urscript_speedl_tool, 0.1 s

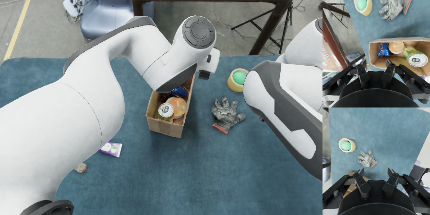R 300 623 268, 0 100 -1, 23 -1 -97, 76. L 63 648 421, -4 93 36, -26 33 -91, 64. Camera 871, 0 92 39, 100 0 0

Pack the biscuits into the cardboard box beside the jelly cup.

speedl(in_tool([0.000, 0.000, 0.000, 0.00, 0.00, 0.00]), a=5) # right
rq_move(27) # right
speedl(in_tool([0.001, 0.011, -0.037, 0.00, 0.00, 0.00]), a=5) # left
rq_move(64) # left
